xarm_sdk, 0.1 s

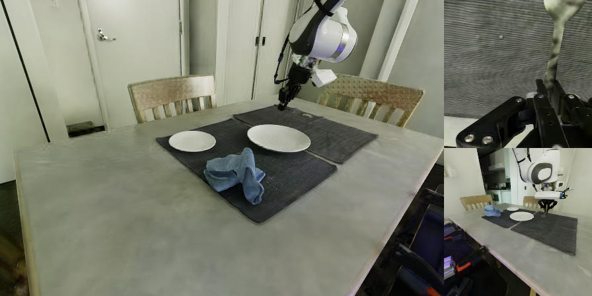R 682 -229 66, 30 1 -95, -10 99 -2, 13. Camera 214 506 320, 65 -60 -47, -66 -75 6
arm.set_servo_cartesian([681.9, -229.2, 66.0, -178.8, 17.7, -173.6])
arm.set_gripper_position(122)

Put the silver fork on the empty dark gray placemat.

arm.set_servo_cartesian([679.6, -263.4, 72.9, -180.0, 17.7, -175.1])
arm.set_gripper_position(5)
